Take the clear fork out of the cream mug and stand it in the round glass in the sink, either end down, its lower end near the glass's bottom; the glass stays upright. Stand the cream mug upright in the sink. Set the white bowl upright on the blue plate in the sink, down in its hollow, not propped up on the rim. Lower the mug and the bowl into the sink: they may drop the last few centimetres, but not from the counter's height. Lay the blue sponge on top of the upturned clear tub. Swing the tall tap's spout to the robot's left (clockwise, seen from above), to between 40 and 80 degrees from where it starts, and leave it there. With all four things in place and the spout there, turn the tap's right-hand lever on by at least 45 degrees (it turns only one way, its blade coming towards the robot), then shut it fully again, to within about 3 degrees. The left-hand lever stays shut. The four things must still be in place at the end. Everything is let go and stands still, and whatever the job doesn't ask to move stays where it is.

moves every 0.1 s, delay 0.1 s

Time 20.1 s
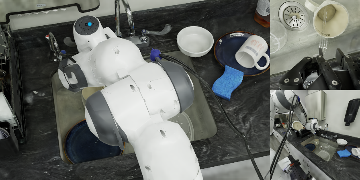C553 R468778478500596528401496514034e506658367

R500505498497502498500
R500505497497501498500
R500504497497501498500
R499503498
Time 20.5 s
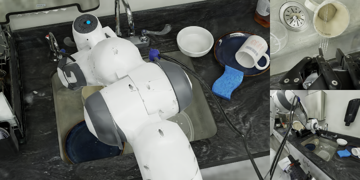C553 R468779478501596527401497516034e506659367

R499502499
hold
hold
hold
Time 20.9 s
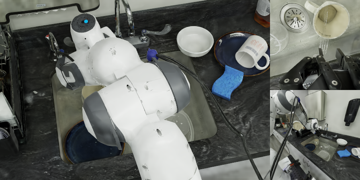C553 R468779478503597526401498516034e505659367

hold
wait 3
R502509501500505501512
R503518503500509501512
R503517503500508501509
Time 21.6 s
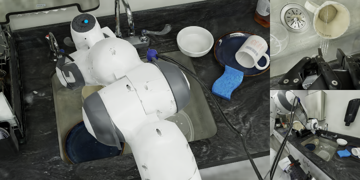C553 R469780478503597525402498519046e504660368

R502520505501508501500
R500519507501508501500
R499518508502509501500
R498515507502507502500
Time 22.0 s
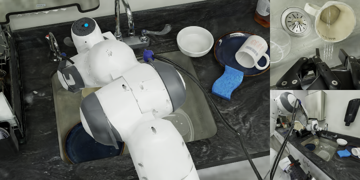C553 R470786478506597524404499527046e503663370

R498513507502506502500
R498511506502505502500
R498511507502505502500
R498511506502505503500
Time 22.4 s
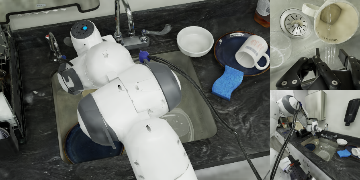C553 R471789479508597524405500532046e501665371

R498511506502505503500
R498511506502505503500
R498508506502504502500
R497505505502502502500
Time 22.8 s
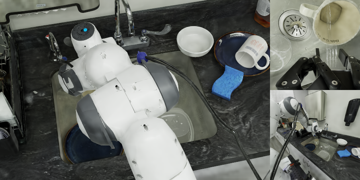C553 R471792480509597524407499536046e500667372

R496503504502501502500
R496502504502501502500
R497501503502501502500
R497501503501501502500
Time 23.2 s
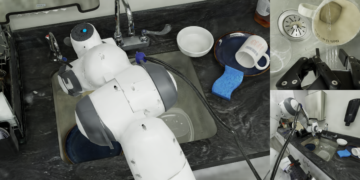C553 R471792480509597524407499537046e500667372

R498502502
R499502502
hold
hold
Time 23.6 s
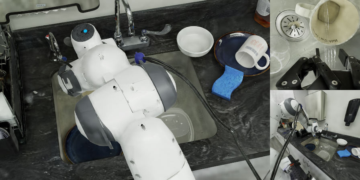C553 R470793481508597525408497538046e499668372

hold
hold
hold
R500499499500499500460
R500499499500499500460
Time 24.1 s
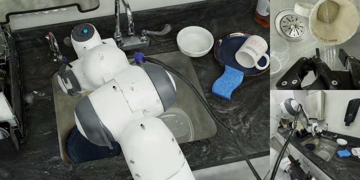C553 R470793481507597525408497538043e499668372

R500499499500499500460
R500498499500499500467
R500498499500500500476
R500498499500500501476
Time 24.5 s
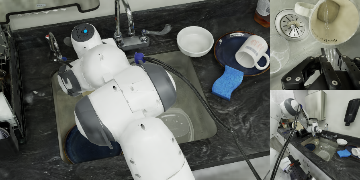C553 R470793481507596525407497538024e499668372

R499483498503499499476
R498469496506499498490
R497450492510498495490
R497437486512498494490
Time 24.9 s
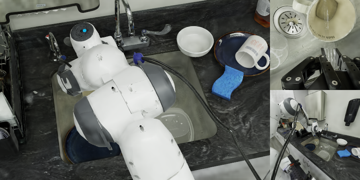C553 R469787483508595530406497535024e498665369

R497430481513498494490
R498429478513499494490
R501431476513499494490
R502433476513499495490
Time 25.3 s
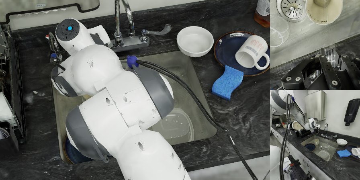C553 R466766482514588545405499531024e498657358

R513446474510498497490
R524459472507496498490
R538480470501495500490
R547495469498495501490
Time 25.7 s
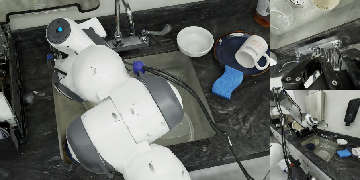C553 R470751479515583554404500527024e502648349

R550504469495494502490
R549508470494492502490
R548507474494491503490
R548506478494490503490
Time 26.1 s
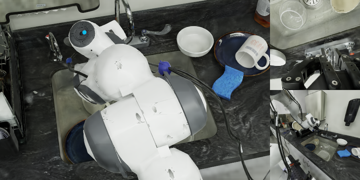C553 R485753474513585551403501522024e511644347

R546505486494490503490
R543505492494490503490
R539504502494491503490
R535504509495491503490
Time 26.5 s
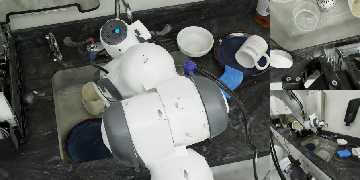C553 R501755474508588547401501514024e518642348

R522503507497493502490
R517501511498494502490
R513501514498495501490
R512502516498495501490
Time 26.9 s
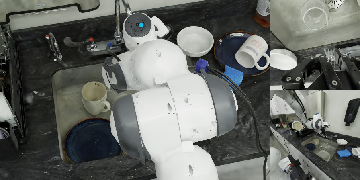C553 R509755477503589545400499509024e521642350

R511503516498496500490
R510505514497497500490
R507505512497498500490
R505505510497498500490
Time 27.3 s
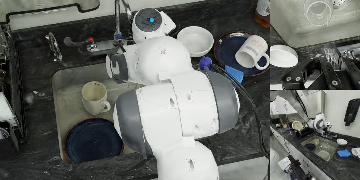C553 R513755481501590544400499506024e522643353

R505504509497498500490
R505504508497498500490
R505504508497498500490
R505504507497498500490
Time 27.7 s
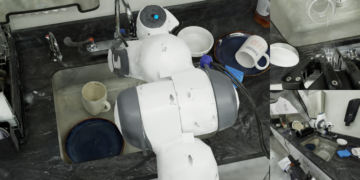C553 R515756484501590544400499504024e523644355

R502504505497499500490
R500504503497499500490
R498503502
R497503501
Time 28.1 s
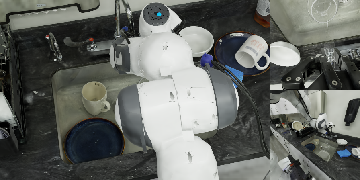C553 R516756485501590543400499503024e523645356

R497503501
R498503500
R499502501
hold
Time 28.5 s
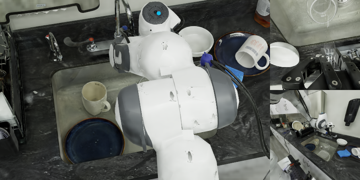C553 R515756485500591542400499503024e523645357

hold
hold
hold
hold
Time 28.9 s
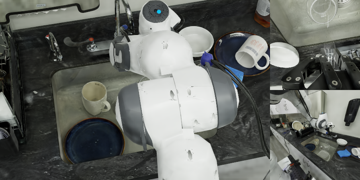C553 R516757485500591541400499503024e523646358

hold
R503510502
R507520506
R508530509
R508535513
R504540516
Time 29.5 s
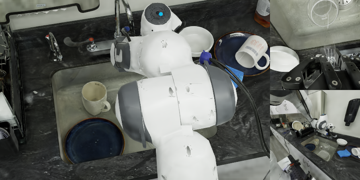C553 R517763486500592539400498503024e522648361

R500542516503500499490
R498531514503500499490
R497528513503500499490
R497524512503500499490
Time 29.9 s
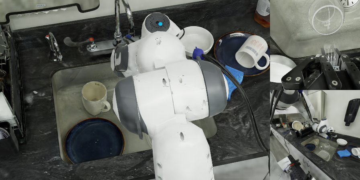C553 R517775488500592539400499503024e521653368

R498519511503500500490
R499518510503500500490
R500516509504500500490
R500514508504500499490
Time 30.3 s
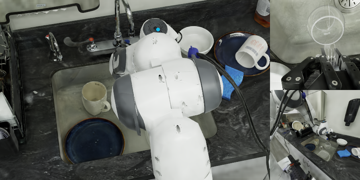C553 R516781489500592539400499503024e519656371

R500509507504500499490
R500508506503500499490
R499507506503500500490
R500508506503500500490
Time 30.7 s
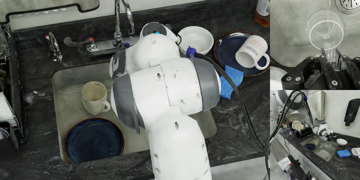C553 R516784489500592539400499503024e519658373

R500509506503500500490
R501510505503500499490
R501507505503500499490
R501505506504500499490
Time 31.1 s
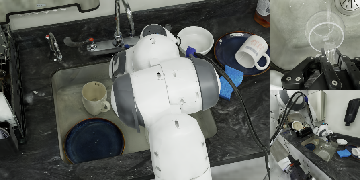C553 R516786489500592539400499503024e519659374

R501502506504500499490
R501501506503500499490
R501501505503500499490
R501501505503500499490
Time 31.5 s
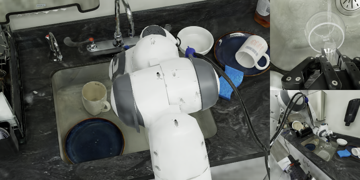C553 R516787489500592539400499503024e519660375

R501501505503500499490
R500501504
R500500502
hold
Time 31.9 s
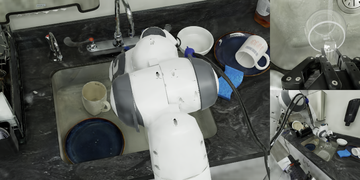C553 R516787490501591542400499503024e519660375

hold
hold
hold
hold
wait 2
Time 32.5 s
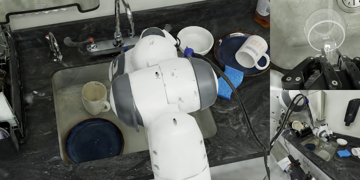C553 R516787491501591542400500503024e518661375

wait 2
R501492499
R501485499
R500479499
R500474498500500501490
R500471496500501501490
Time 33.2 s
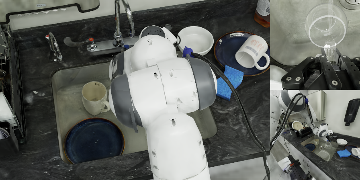C553 R516784493501590544400500503024e518660374

R501469495501501501490
R504461498503500501490
R505456500505500501490
R506455500506500501490
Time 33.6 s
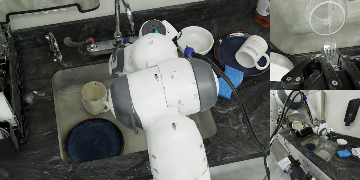C553 R517775496501588548400500503024e518657372

R507457500506500500490
R505470495504500500490
R502483490
R501492487
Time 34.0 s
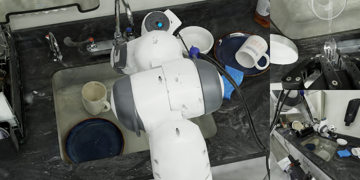C553 R518765499501584554400499503024e520654369

R500497487
R501497487
R501496488
R501496489
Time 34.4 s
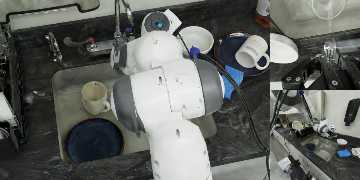C553 R518765498501584554400500503024e520653368

R500496492
R500497495
R500499498
hold
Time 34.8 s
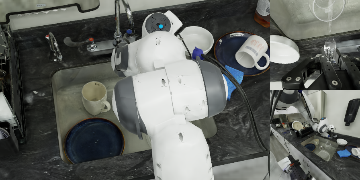C553 R518763496501585553400499503024e521652366

R499502502
R499502502
R499501502
R499501502
R500501502
R500501502
R500501502
R500501502
R499497511504500500490
R499493520509500499490
R498490529513500499490
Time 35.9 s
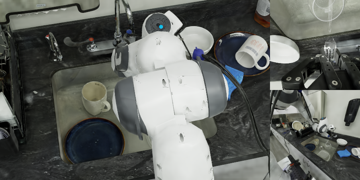C553 R518762497501583556400499503024e520652367

R497489534516500499490
R496491535515500499490
R496492534514500500490
R499496525510500500490
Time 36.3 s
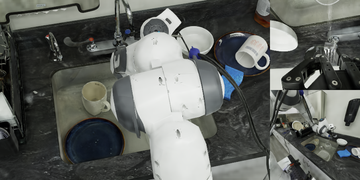C553 R517758504501574567400500502024e519654369

R501498518506500500490
R503509510503501500490
R502517506
R502525502
